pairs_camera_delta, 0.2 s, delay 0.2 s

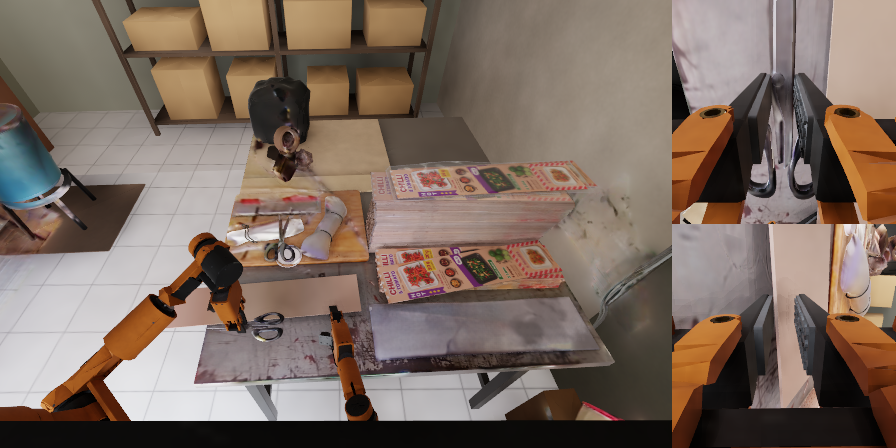R -7 253 908, -15 -29 95, -4 -95 -30, 15. L -243 260 824, 0 68 74, -5 -73 68, 15. Base. Camera 864, 0 -68 -74

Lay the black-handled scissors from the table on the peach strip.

R: position x=+1 y=+5 z=-2 rotation rx=-1.5 ry=+0.4 rz=-0.2 grip=+1 | L: position x=-14 y=-10 z=+14 rotation rx=+0.0 ry=+0.1 rz=+0.0 grip=-15 | base forward=+0 left=+0 turn_left=+0.0
